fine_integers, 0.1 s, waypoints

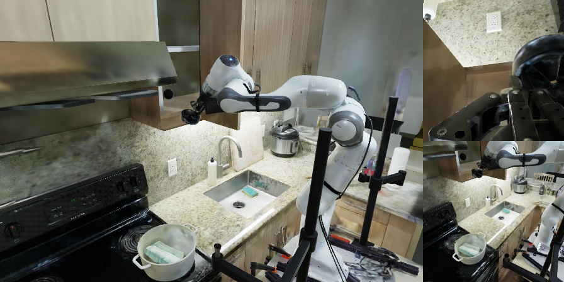R 554 132 664, 67 -16 -73, 24 97 1, 8. Camera -334 938 977, 66 -66 -36, -71 -71 0
55449,13219,66393,2921,23717,-1058,755

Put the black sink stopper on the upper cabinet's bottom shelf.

60395,12111,73861,3601,22816,-1669,3
